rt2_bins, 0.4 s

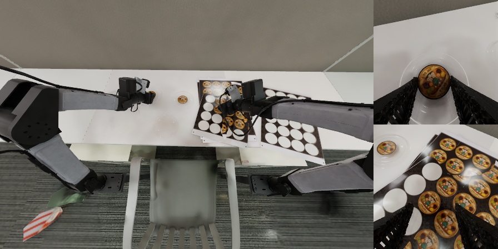R 399 -212 61, 54 33 -77, 53 -85 0, 79. L 495 244 27, 72 -23 -65, -31 -95 0, 62. Camera 53 2 562, 40 0 -91, 1 -100 0

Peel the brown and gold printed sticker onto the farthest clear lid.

0 128 128 128 128 128 128 38 128 129 128 128 128 128 45
